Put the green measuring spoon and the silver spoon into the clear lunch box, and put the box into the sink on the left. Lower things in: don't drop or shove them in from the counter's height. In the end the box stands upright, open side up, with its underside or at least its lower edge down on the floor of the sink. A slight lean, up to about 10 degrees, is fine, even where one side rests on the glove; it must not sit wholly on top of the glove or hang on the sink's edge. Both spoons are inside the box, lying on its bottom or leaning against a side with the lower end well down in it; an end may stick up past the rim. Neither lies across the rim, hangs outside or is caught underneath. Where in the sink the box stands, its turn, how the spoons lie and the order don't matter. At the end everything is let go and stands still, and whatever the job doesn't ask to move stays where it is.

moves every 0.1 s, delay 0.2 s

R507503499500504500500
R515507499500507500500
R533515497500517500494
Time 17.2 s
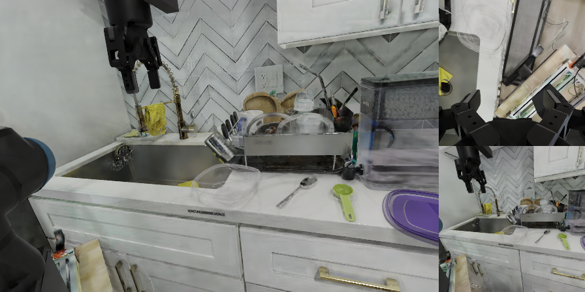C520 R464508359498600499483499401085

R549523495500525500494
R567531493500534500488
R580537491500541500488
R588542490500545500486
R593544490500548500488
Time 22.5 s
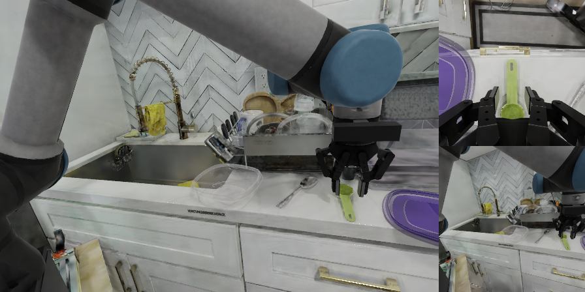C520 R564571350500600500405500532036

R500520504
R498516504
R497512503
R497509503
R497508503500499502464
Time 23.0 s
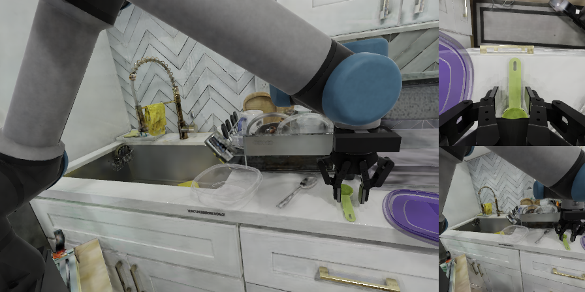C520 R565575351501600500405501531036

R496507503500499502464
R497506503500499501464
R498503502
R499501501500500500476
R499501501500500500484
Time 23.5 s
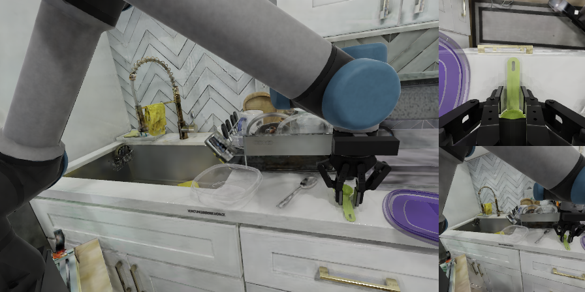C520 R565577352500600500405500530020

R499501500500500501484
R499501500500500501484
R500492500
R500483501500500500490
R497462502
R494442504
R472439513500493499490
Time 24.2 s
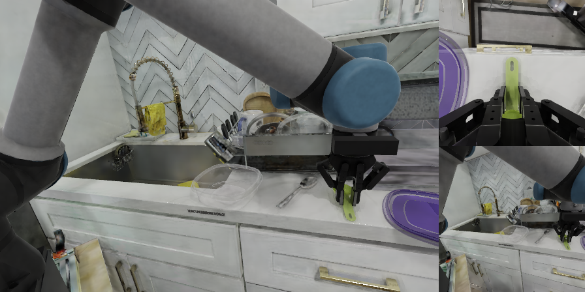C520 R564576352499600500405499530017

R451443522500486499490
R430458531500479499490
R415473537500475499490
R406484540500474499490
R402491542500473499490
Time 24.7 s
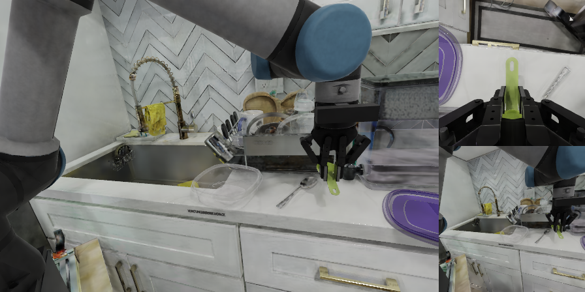C520 R554562357499600500402499521017

R402494542500473499490
R404496541500474499490
R414497536500477499490
R423497532500479499490
R440497525500484499490
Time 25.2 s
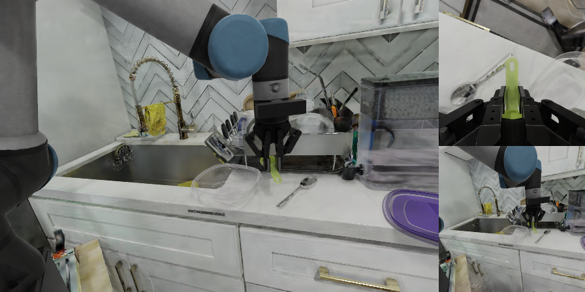C520 R528560368499600500400499495017

R454497519500487499490
R471496512500492499490
R483496507500495499490
R492496503
R496496501
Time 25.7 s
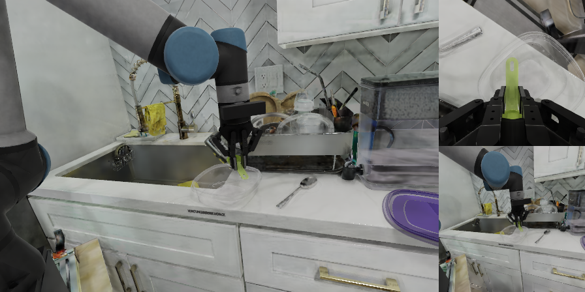C520 R507560377499600500403499476017

R499496500
R500496500
R500496500
R501497500
hold
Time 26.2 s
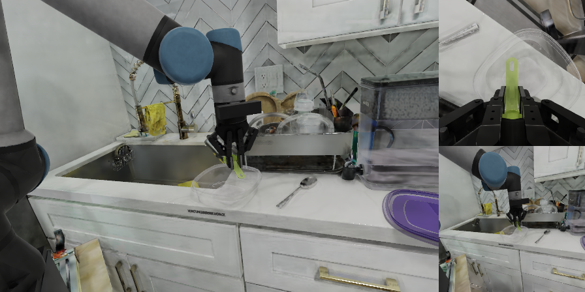C520 R506560378500600500403499474017

hold
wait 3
R501506498500503500490
R501512496500506500490
R501526495500507500490
R500538494500506501490
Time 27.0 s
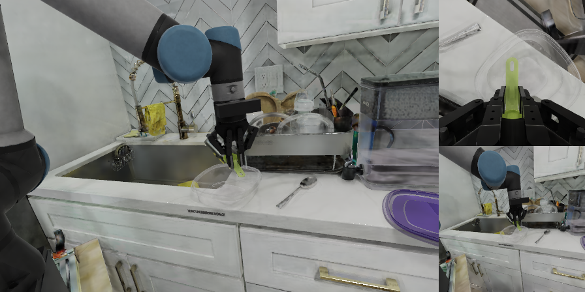C520 R506559378500600500403500475017

R500543495500505501490
R499545496500503501490
R499539497
R499533498
R499523499
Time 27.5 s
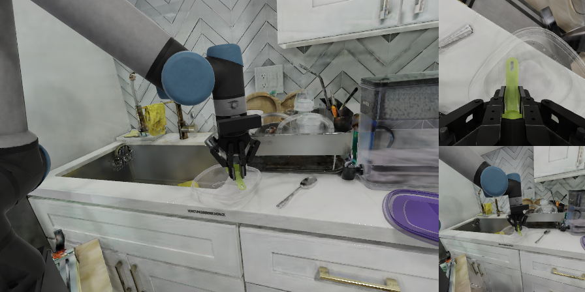C520 R506569377501600500402501480017

R499515499
R499510499
R499506499
R499504499500500501514
R499503499500500501511
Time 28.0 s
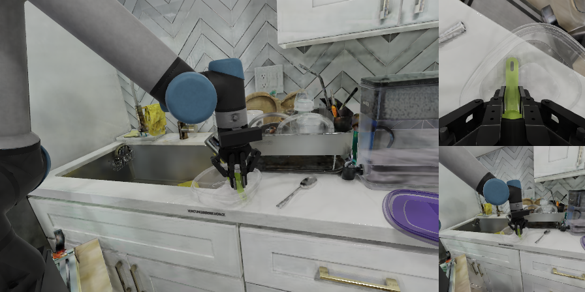C520 R506575376501600500402501480017

R499502499500500501511
R499501499500500500511
R499500499500500500508
hold
hold
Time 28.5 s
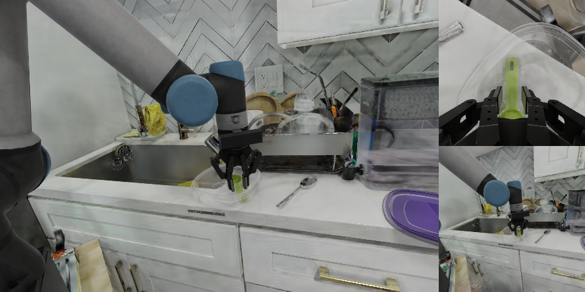C520 R506576376500600500402500481028

hold
hold
R501498500
R501498500
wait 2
R501491500
R500483500
R507463498
R514445496
R518449494500484500500
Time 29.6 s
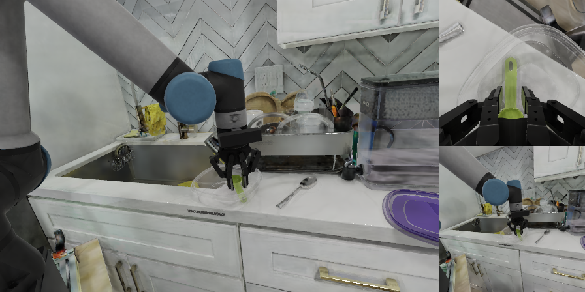C520 R506574376500600500402500481028

R520458494500469500500
R522472493500455500500
R524482492500446500500
R527489491500441500500
R530494490500439500500
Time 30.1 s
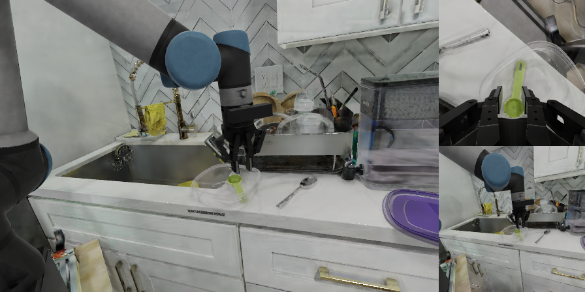C520 R511561374500600500408500461028

R532498489500438500500
R534500488500438501500
R535501488500438501500
R536502488500438501500
R535502488500438501500
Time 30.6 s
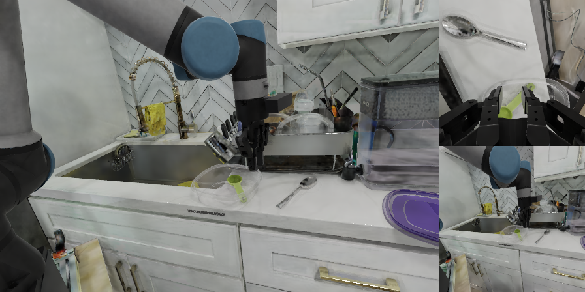C520 R519559371501600500449500414028

R535502488500438500500
R532503489500438500500
R530504490500438500500
R525505491500439501500
R522506493500439501500
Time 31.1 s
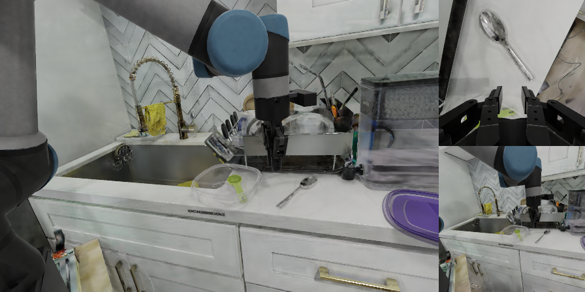C520 R530559368501600500512500401028

R523518492500454501500
R525529492500468501500
R520534493500482501500
R515535495500491500500
R509527497500496500500
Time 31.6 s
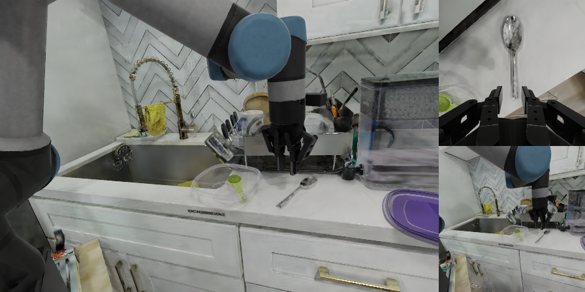C520 R537562365500600500562500421028

R505518499
R502512500
R501508500
R500506500
R499505500
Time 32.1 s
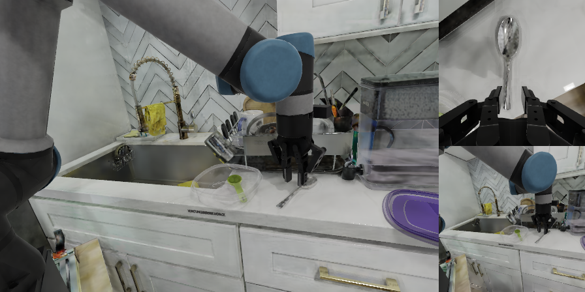C520 R540568364501600500566500425028

R499504500
R499503500
R500502500
hold
hold
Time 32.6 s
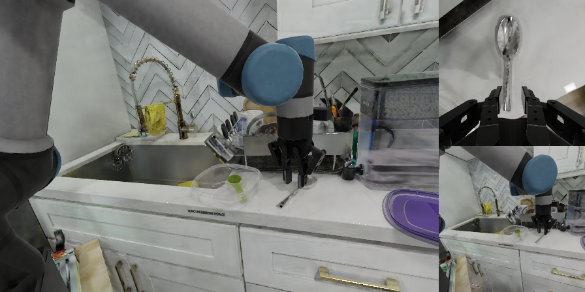C520 R540569364500600500566500425028

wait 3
R500504503
R500509506500501500500
R500516508
R500522509
R500523507
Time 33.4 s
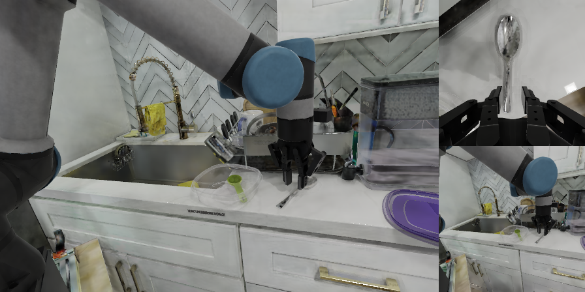C520 R540571365500600500566500425028

R499521506
R499516504
R498510503
R498506503
R498503502
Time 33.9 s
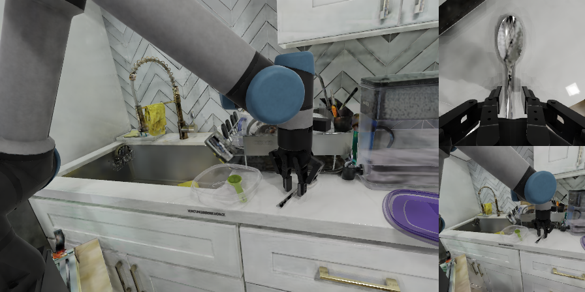C520 R540576366500600500566500424028

R498502502500501500473
R498501502500501500473
R498501502500500500473
R499500502
R499499501500500500484
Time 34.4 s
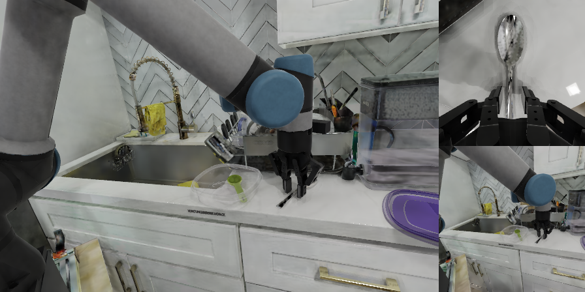C520 R540577366500600500565500424022

R500499501500500500493
R500499500500500500493
R500499500500500500493
R500491500
R500483500
R500461500
R501440501
R492432504501507501493
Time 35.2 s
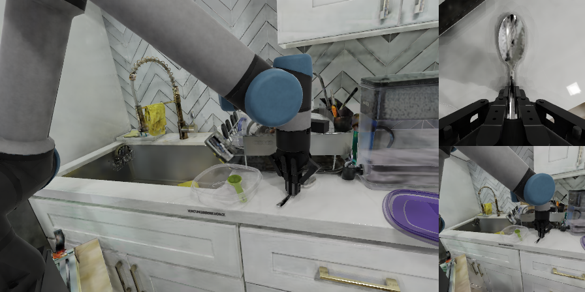C520 R539576367500600500565500424007

R484430507501514502493
R478444508502528505493
R475458509503540507493
R471471510504549509493
R468481512504554511493
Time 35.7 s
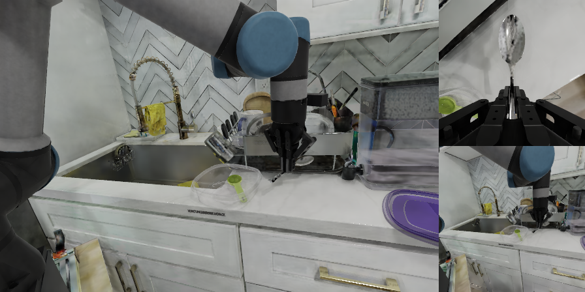C520 R535560368497600501556503417007

R465486512504557511493
R462491513504559512493
R460493513504560512493
R459494513504560513493
R459495513504560513493
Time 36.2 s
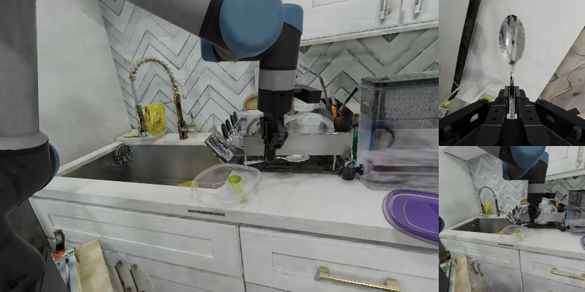C520 R525555372488599509504510401007

R458495512505560513493
R459495512505560513493
R459495513505560512493
R460495512504559512493
R462496512504557512493
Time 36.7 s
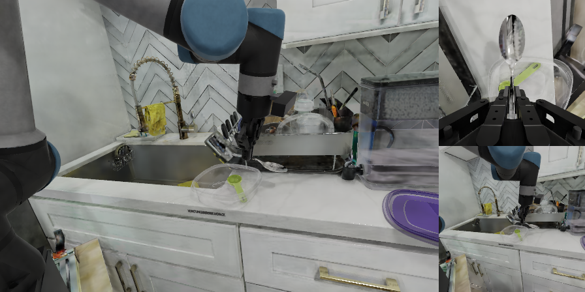C520 R512554376485596522443510418007

R466496511504551510493
R470496509503545509493
R477497507503536507493
R483497505502528505493
R490497503502518503493
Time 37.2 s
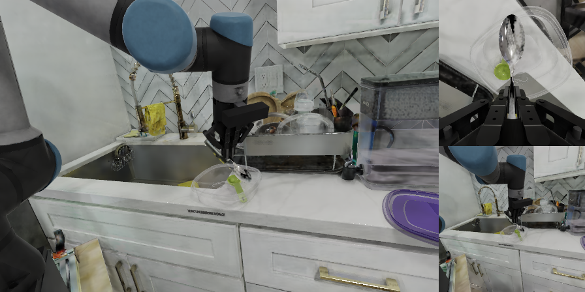C520 R501553380489594534408503462007

R495497501501511502493
R498497500501506500493
R500498499500503500493
R501498498
R502498498
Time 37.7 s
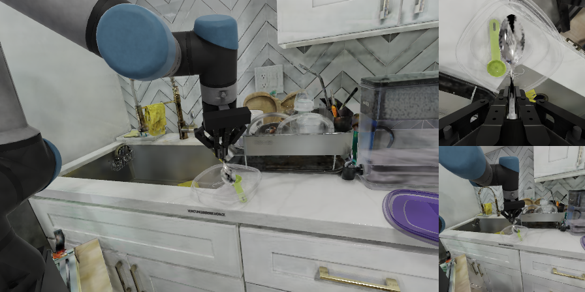C520 R497553381492593537402499480007

R502498498
R502498499
R502499499
hold
hold
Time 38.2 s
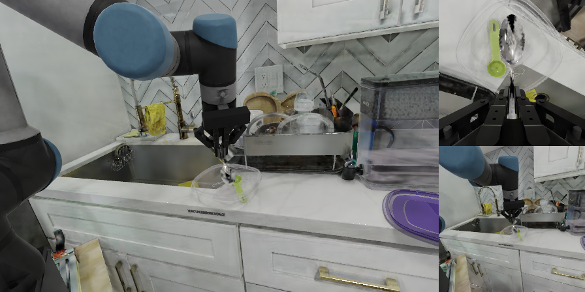C520 R497553381493593537402500481007

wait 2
R500506501500498500493
R499512502500496500493
R498525502500495500493
R498537502500496500493
R497543502500497500493
R496544502
R496538502
R496532501
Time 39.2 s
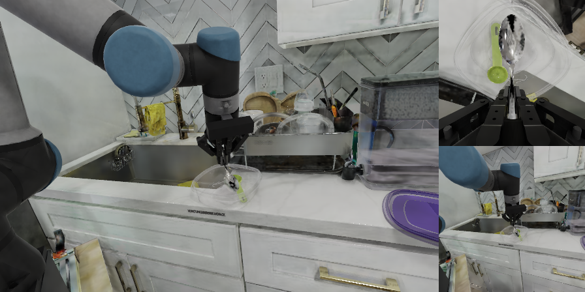C520 R498559381492593536403501478007

R495523501
R495516501
R495510501
R496507501
R496505501500499501514
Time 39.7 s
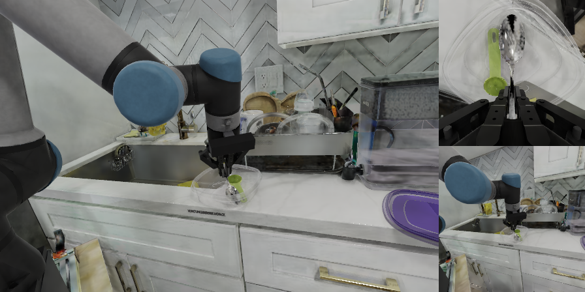C520 R498567381493593536403501477007

R496504501500499501513
R497502501500499501513
R498501501500500501513
R499500501500500501507
hold
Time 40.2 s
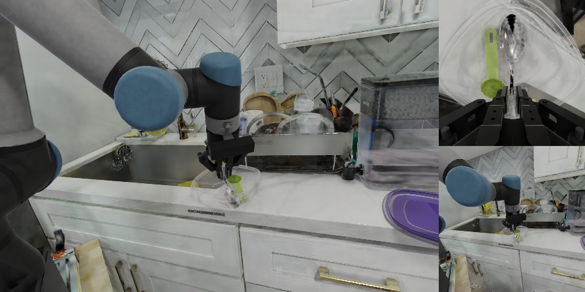C520 R497569381492593536403500477016

hold
hold
R502498500
R502498500
R502498500
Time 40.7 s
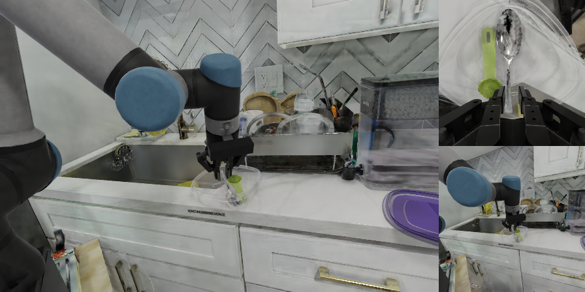C520 R496569381491593536403499476020

hold
R501490500
R500481500
R493474503496507500500
R486469505492515499500
R479475508485528498507
R474483509480539497507
R469493511476547496511
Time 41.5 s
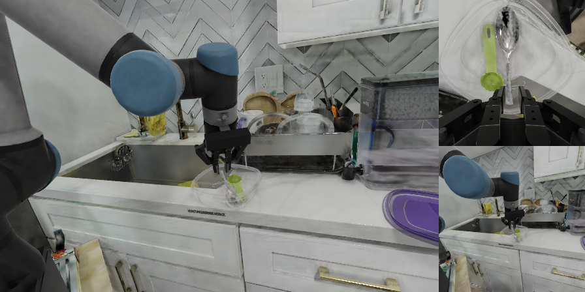C520 R496563382493594534402499482020

R466499511474551495511
R467502511476548495508
R469503510478544495506
R475503507482534495500
R480503505486526496500
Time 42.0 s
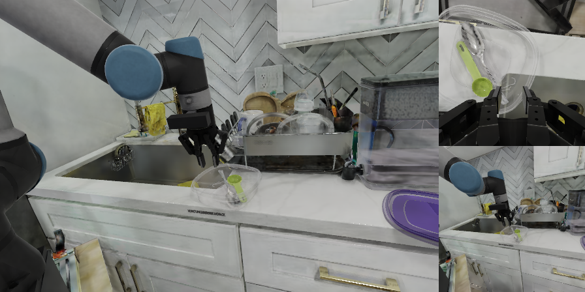C520 R487561385506599510404503527030

R487502503491517497500
R492502502495510498500
R495501501497505499500
R498501500498503500500
hold
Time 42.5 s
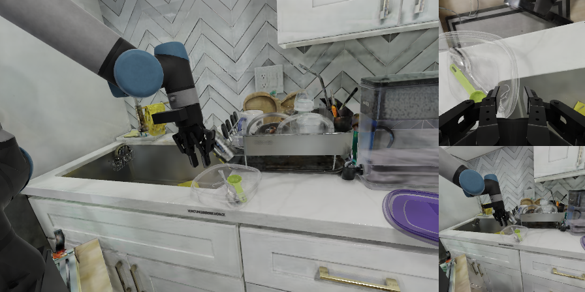C520 R482561387510599495414512551033

hold
hold
hold
hold
hold
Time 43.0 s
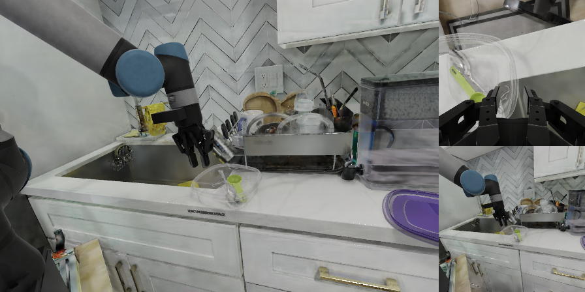C520 R481561387510599493416512552033

hold
R500507500
R500514501501501500500
R501523500
R501530500
R501529499
R501527498
R500519498
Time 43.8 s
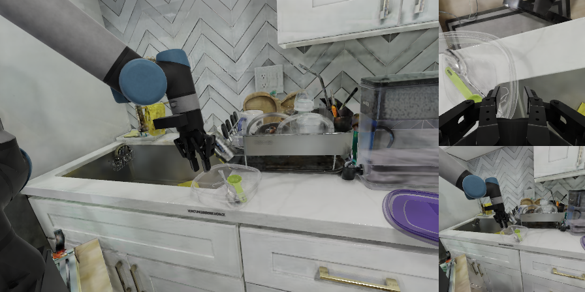C520 R482566387510599494416512552033

R500513498
R499508498
R499504498
R499503498500500500467
R499502498500500500467
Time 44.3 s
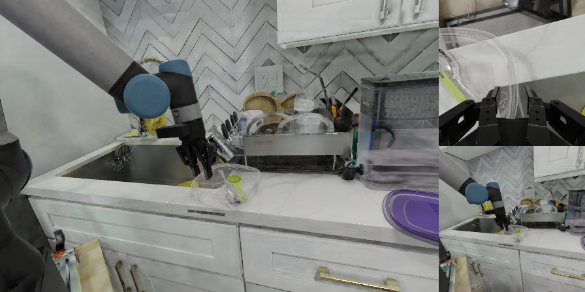C520 R482571387510599494416512553033

R499501498500500500467
R499500498
R499499499500500500479
R500499500500500500487
R500499500500500500487
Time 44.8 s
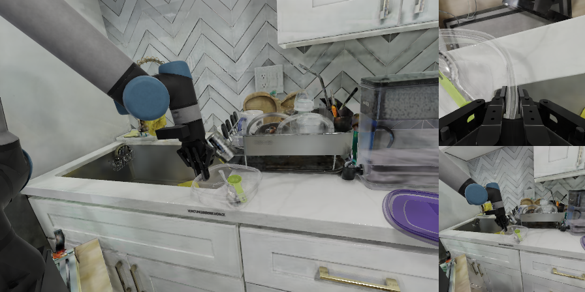C520 R482572387510599494416512553014

R500499500500500500487
R499491498
R498484496
R481474498500497500490
R464467501500495500490
R440470509500491500490
R420475517500489500490
R406483523500487500490
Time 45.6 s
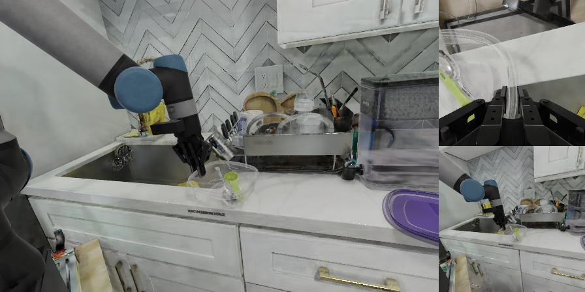C520 R478567386510599494415512551014

R398489527500487500490
R397493533500486499490
R397496538500486499490
R410498554500488499490
R422500568500490500490
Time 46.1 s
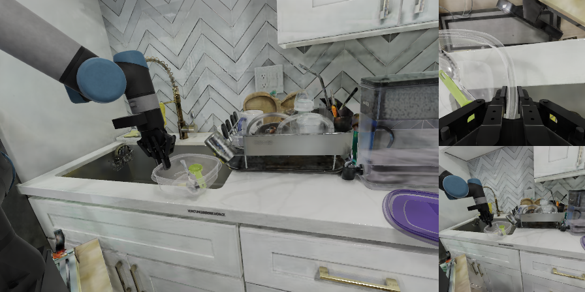C520 R451562393511599495409512540013

R444502584500494500490
R463503596500496500490
R479517598
R489531597
R494556576
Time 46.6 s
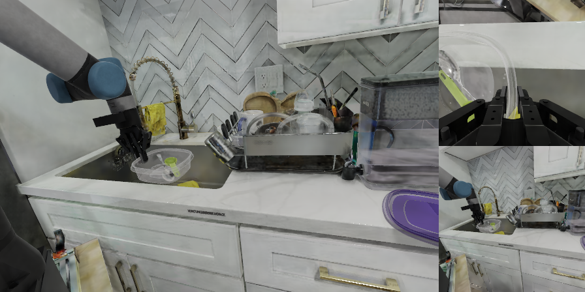C520 R430563414511599496406512532013

R497576555
R498592534
R499601519
R499603511
R498603506
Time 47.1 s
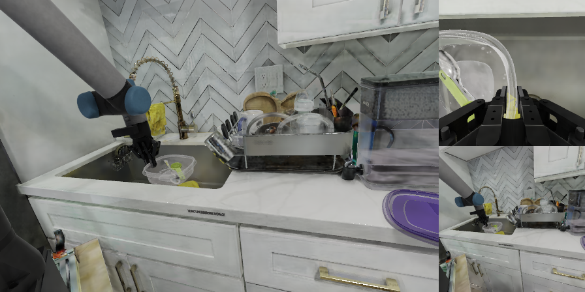C520 R428581434511599496406512531013

R498595503
R498588501
R498574501
R498563501
R499551502
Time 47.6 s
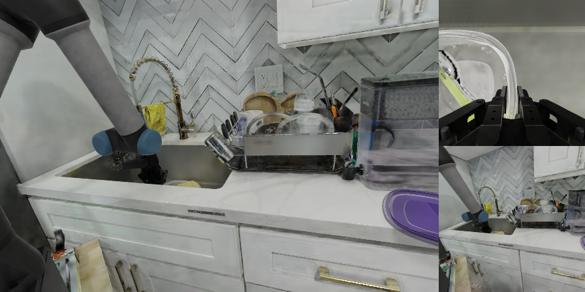C520 R428610436511599496406512531013

R499542503
R499534503
R500528504
R500519504
R500512504
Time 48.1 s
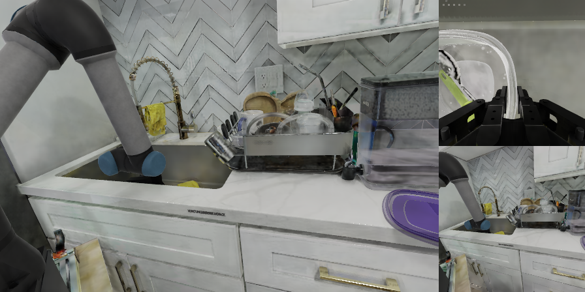C520 R428625435511599496406512531013

R500506504
R499503503
R499501503
R499501503
R499500503
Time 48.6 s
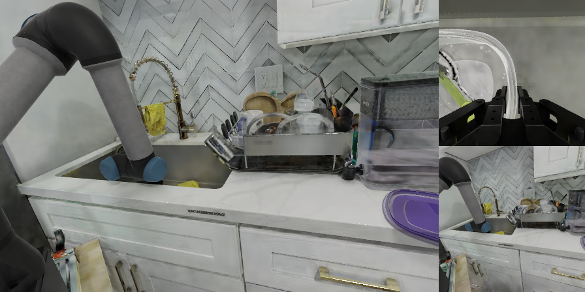C520 R428630435511599496406512531014

R499500503
R499500503500500500523
R499500503500500500523
R499500503500500500523
R499500502500500500523
R499491502500500500517
R498483501
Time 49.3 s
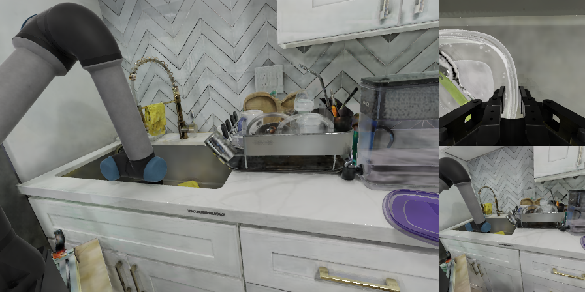C520 R428630436511599496406512531027

R497461502
R495442502
R496421501
R498407500
R500397498
